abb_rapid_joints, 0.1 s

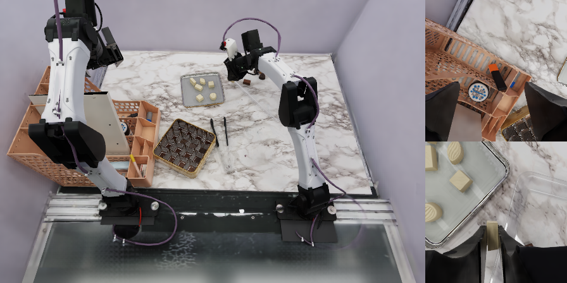R joints 20 143 128 -35 -24 -29, 561 -52 68, 42 58 -70, 82 -57 3, 13. L joints 4 94 110 -68 -16 -20, 373 377 293, 55 33 -77, 52 -86 0, 86. Camera -189 15 839, 48 1 -88, 2 -100 0
T_ROB_R: MoveAbsJ [19.9,142.6,127.7,-34.8,-24.0,-28.7], vmax, fine, tool0;
T_ROB_R: g_MoveTo 12.7;
T_ROB_L: MoveAbsJ [4.2,94.4,109.8,-68.0,-16.0,-20.2], vmax, fine, tool0;
T_ROB_L: g_MoveTo 85.8;

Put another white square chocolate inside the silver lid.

T_ROB_R: MoveAbsJ [27.8,142.2,129.9,-30.4,-17.7,-19.7], vmax, fine, tool0;
T_ROB_R: g_MoveTo 0.0;
